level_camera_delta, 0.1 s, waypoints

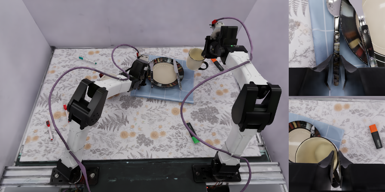R 309 650 647, -14 60 79, 99 7 12, 8. L -10 807 596, 18 65 74, 97 0 -23, 14. Camera 831, 1 86 52, 100 -1 0

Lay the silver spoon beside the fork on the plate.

R500500500500500500492 L477489504500501501486
